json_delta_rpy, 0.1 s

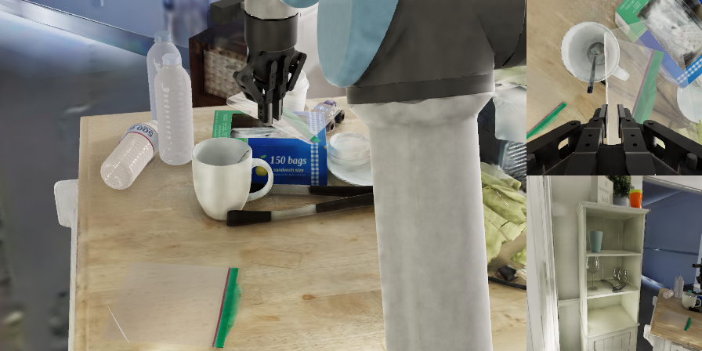R 533 -424 197, 1 0 -100, -31 -95 0, 11. Camera 46 555 751, 39 -76 -52, -89 -45 0

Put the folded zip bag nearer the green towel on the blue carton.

{"arm": {"position": {"x": 10.7, "y": -19.0, "z": -4.9}, "rotation": {"roll": -0.1, "pitch": 0.0, "yaw": 3.6}, "grip": 0.00}}
